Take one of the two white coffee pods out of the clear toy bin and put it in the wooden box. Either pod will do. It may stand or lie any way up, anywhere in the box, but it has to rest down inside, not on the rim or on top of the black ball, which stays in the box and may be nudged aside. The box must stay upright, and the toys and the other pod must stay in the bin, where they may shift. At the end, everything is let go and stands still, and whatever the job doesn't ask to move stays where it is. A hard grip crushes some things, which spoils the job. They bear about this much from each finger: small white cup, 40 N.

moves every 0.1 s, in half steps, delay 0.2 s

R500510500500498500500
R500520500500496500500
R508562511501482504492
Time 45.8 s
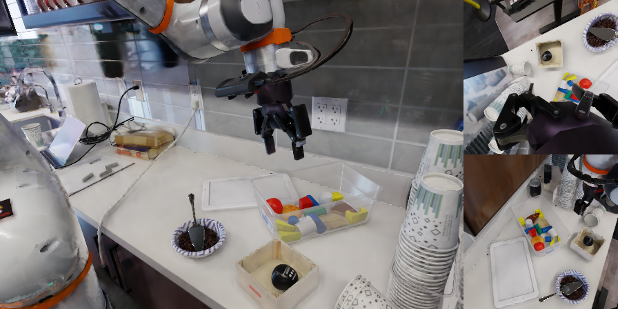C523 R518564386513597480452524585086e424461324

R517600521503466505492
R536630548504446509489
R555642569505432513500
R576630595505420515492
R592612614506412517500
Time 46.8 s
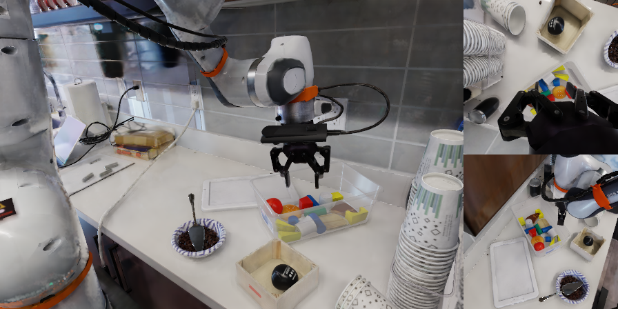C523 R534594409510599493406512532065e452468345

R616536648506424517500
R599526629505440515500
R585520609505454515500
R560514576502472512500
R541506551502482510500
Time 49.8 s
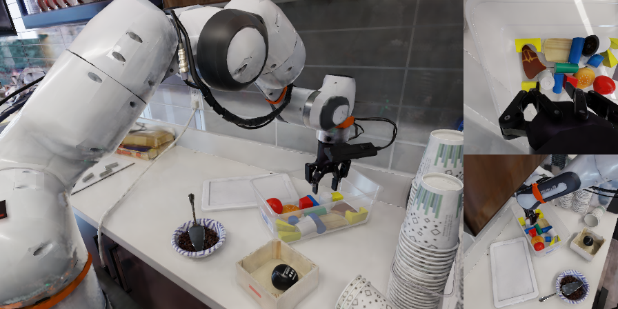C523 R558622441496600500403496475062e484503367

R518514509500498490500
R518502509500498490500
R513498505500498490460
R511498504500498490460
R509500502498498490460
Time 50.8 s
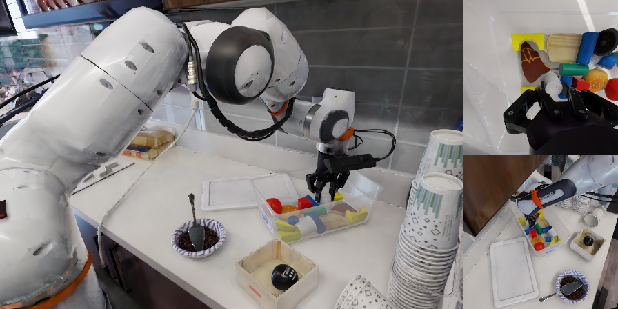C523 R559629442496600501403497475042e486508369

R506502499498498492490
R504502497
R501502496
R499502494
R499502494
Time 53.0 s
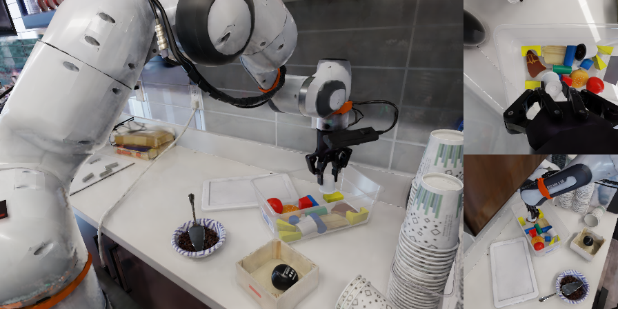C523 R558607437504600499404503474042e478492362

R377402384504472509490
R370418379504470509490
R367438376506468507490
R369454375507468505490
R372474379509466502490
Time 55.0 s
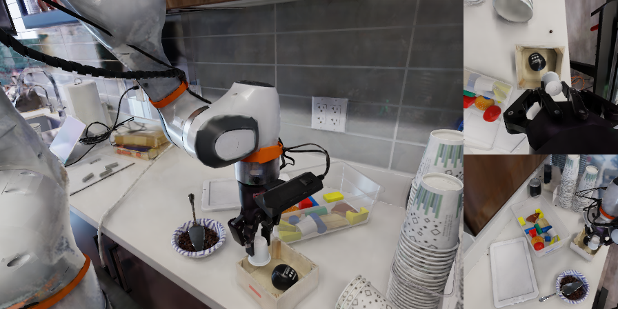C523 R501608371500600497422498437042e432461330

R523490524506496501490
R520492518
R513496512
R505500505
hold
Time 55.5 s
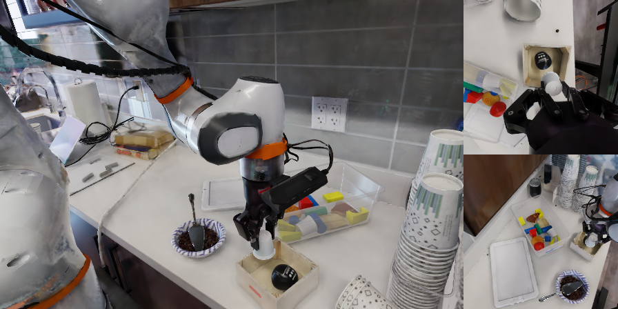C523 R505607374501600501423501436042e433461330

R494500499
R493498497
R495498497
R495496497
R497496496
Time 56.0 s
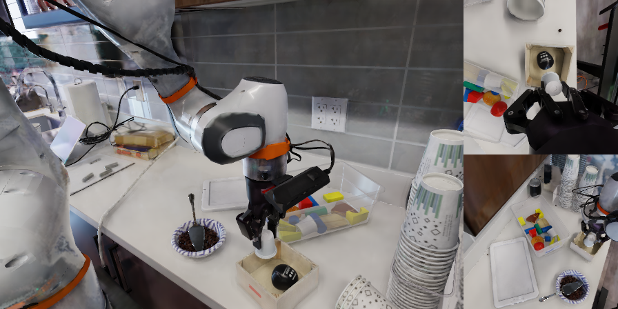C523 R505607375500600501424501436042e434462331

R498496498
R498496498
R498496498
R500496498
R498504498
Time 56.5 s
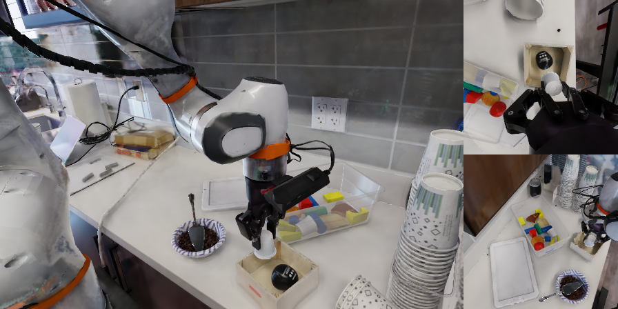C523 R505607375500600501424500436042e435462332

R498514498500502498490
R493540497500508498490
R489568498500514498490
R488588500500516498490
R491600504500512498490
R495590505500508498490
R501578504
R503562505
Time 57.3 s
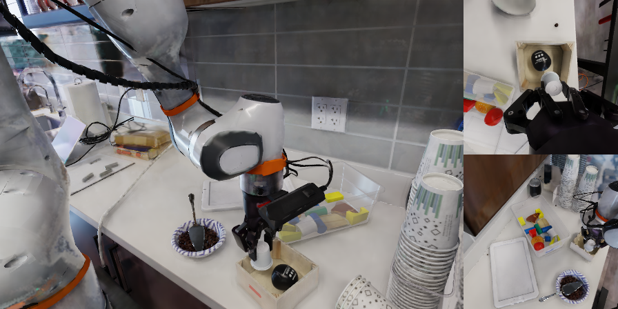C523 R502616374499600500420499440042e441463335

R507552505
R509538506
R511530506
R511522504
R511518504
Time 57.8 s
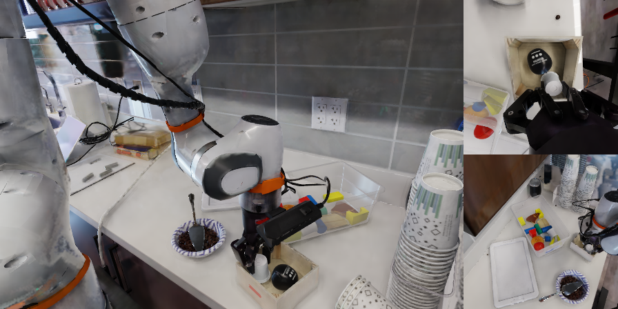C523 R501624375498600500420498441042e450466339

R511516502
R509514502
R509514502
R509514502
R506514501
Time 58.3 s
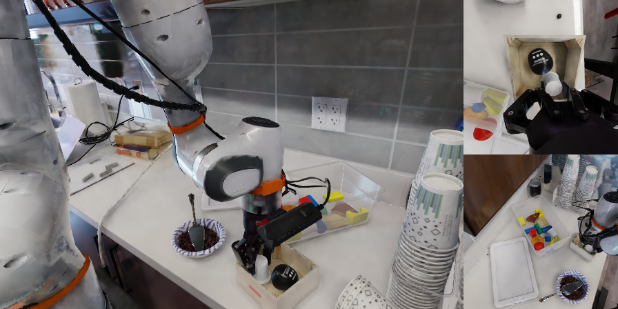C523 R502625375498600500420499441042e451466339

R504510499
R502506500
hold
hold
R500496502
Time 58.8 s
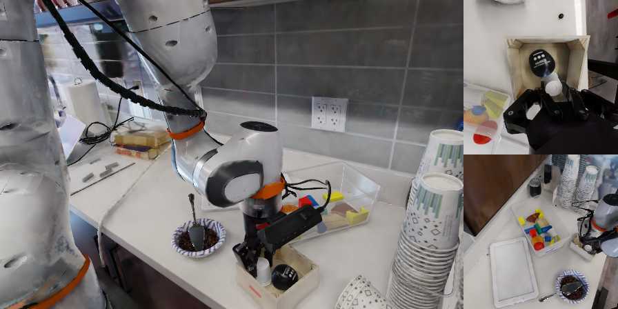C523 R503627375500600500419500441042e454467340

hold
hold
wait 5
R498496498500500500514
R498496498500500500510
R500496498500500500510
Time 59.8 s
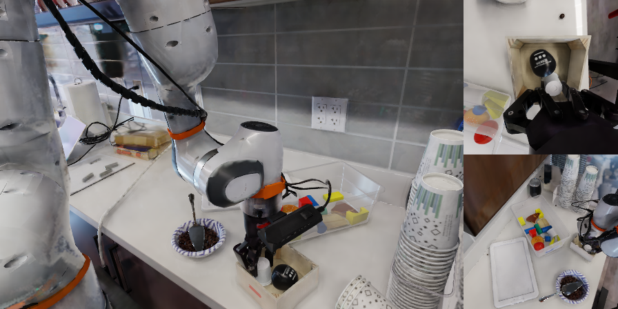C523 R503627375500600500419500441042e454467340

R498498498
R498488498
R498480498
R495440497
R493404495
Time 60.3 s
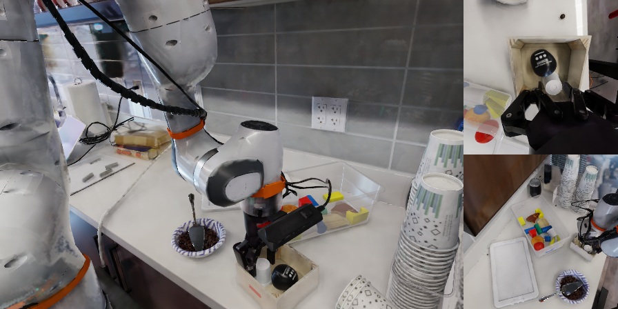C523 R503627375501600501419501441052e452467340

R491372496500500502528
R489354498500498502528
R487378498502496502526
R486412501502496502517
R484454501502496502508
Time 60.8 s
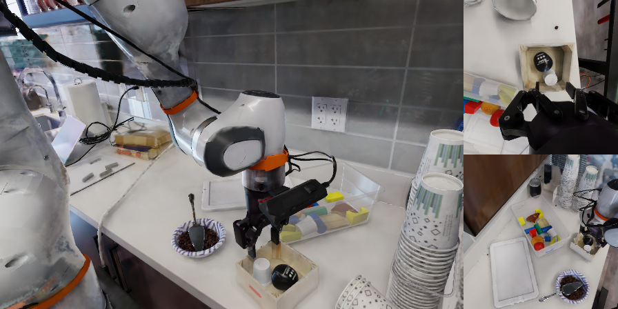C523 R505610375501600499418500443067e438462333

R484486499
R484502499501496506500
R484506499501496506500
R488506500501496506500
R488504502501496506500
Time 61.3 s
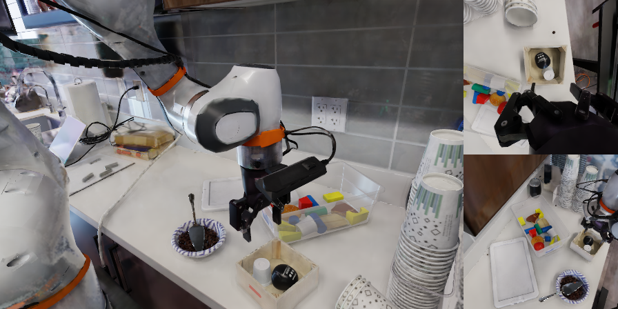C523 R504601375503600499418502442080e427461328

R491504504
R495502503
hold
hold
R504500497
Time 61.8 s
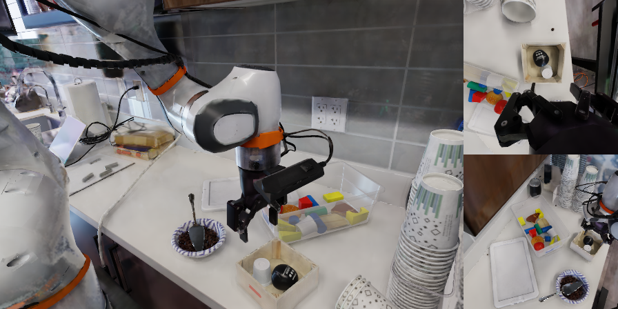C523 R502602375500600500419500441080e427461328

R505500497
R505500497
R504500499
hold
hold
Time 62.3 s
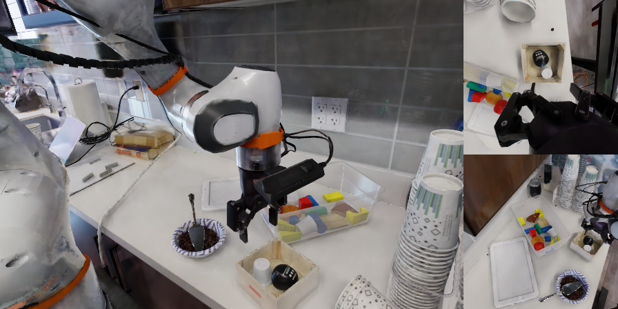C523 R502602375500600500419500441080e427461328

hold
hold
hold
hold
hold
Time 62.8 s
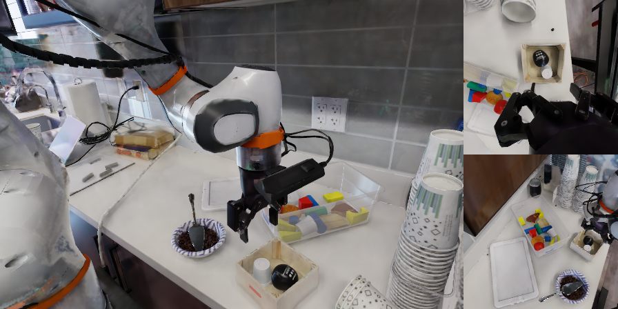C523 R503602375500600500419500441080e427461329

hold
hold
hold
hold
hold
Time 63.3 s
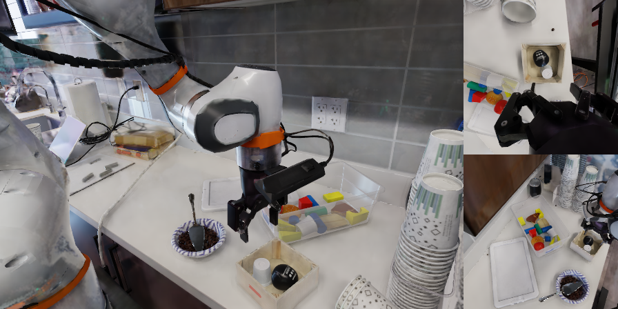C523 R503602375500600500419500441080e427461329

hold
hold
hold
hold
hold
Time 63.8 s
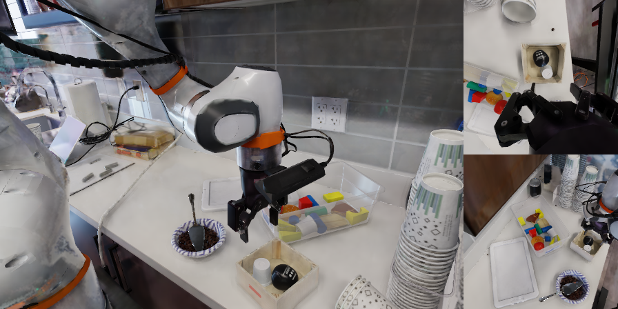C523 R503602375500600500419500441080e427461329

done
